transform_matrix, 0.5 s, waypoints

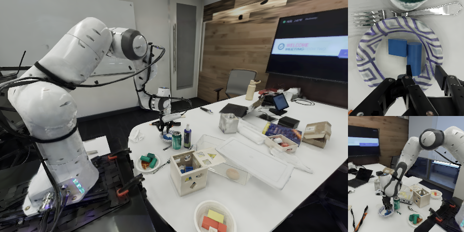R 528 286 67, -1 -1 -100, -100 -4 1, 41. Camera 126 -511 649, 46 77 -44, 86 -52 0
matrix: 0.045 -0.999 -0.012 0.528 -0.999 -0.045 -0.013 0.286 0.012 0.013 -1.000 0.067; gripper: 0.041

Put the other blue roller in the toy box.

matrix: 0.062 -0.998 -0.001 0.537 -0.998 -0.062 0.003 0.291 -0.003 0.000 -1.000 0.034
